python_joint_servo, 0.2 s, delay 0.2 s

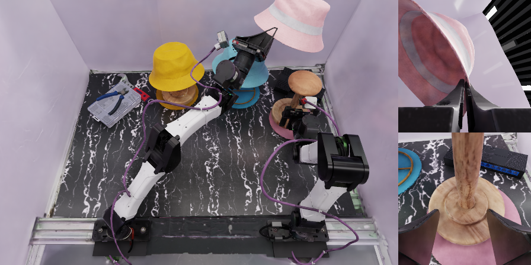R joints -6 102 31 60 0 0, 441 -351 81, 97 -11 -20, -11 -99 0, 70. L joints -45 146 141 38 -10 -86, 487 -187 446, 71 -45 55, -43 35 84, 0. Camera -156 16 958, 50 2 -86, 0 -100 -2
right.servo_j([-0.107, 1.786, 0.535, 1.053, 0.007, 0.008])
right.gripper.move(0.070)
left.servo_j([-0.784, 2.544, 2.463, 0.670, -0.180, -1.501])
left.gripper.move(0.000)

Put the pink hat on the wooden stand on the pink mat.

right.servo_j([-0.107, 1.894, 0.620, 1.228, 0.008, 0.004])
